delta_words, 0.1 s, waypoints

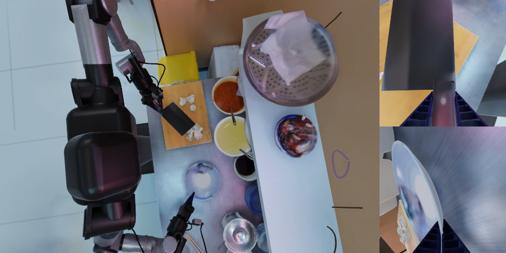R 26 1043 -307, 50 58 64, -36 81 -46, 4. L -162 961 173, 38 65 -66, -72 -24 -65, 29. Camera 1072, 0 100 8, 100 0 0

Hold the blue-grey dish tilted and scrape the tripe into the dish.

R right 2 up 3 away 1 tipright 1 close 4 L right 0 tipaway 0 close 29
